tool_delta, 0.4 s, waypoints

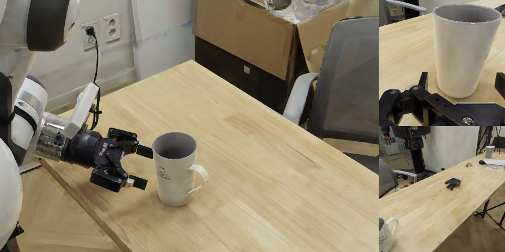R -74 757 866, 95 30 -12, -12 0 -99, 84. Camera 815, 0 60 80, 100 0 0

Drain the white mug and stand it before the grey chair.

R509506560504499499500
